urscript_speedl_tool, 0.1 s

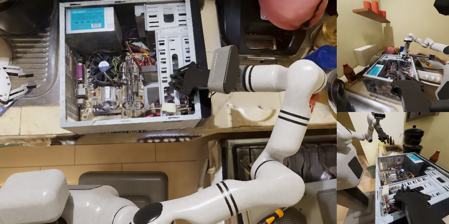R 20 748 218, -77 61 16, 19 -1 98, 16. L -314 654 190, 86 44 28, 31 0 -95, 23. Camera 928, 1 98 18, 100 -1 0

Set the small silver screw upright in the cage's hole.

speedl(in_tool([0.000, 0.000, 0.000, 0.00, 0.00, 0.00]), a=5) # right
rq_move(255) # right
speedl(in_tool([0.000, 0.000, 0.000, 0.00, 0.00, 0.00]), a=5) # left
rq_move(158) # left
